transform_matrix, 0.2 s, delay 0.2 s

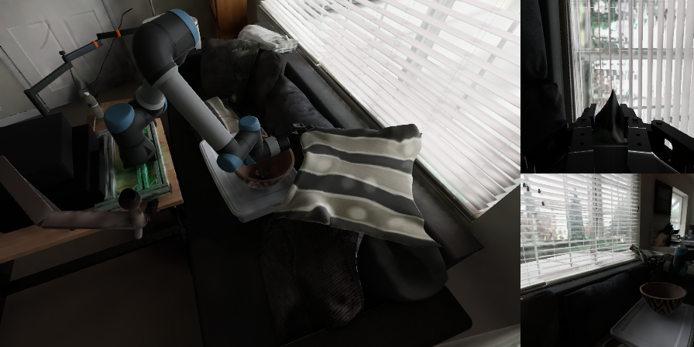R 697 -293 485, 100 3 9, -9 -2 100, 26. Camera 202 -972 1180, 24 60 -76, 92 -38 -1
matrix: -0.034 -0.094 0.995 0.697 0.999 -0.016 0.032 -0.293 0.013 0.995 0.094 0.485; gripper: 0.026

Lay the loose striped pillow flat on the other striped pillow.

matrix: -0.104 -0.104 0.989 0.577 0.957 0.261 0.128 -0.226 -0.271 0.960 0.072 0.564; gripper: 0.000
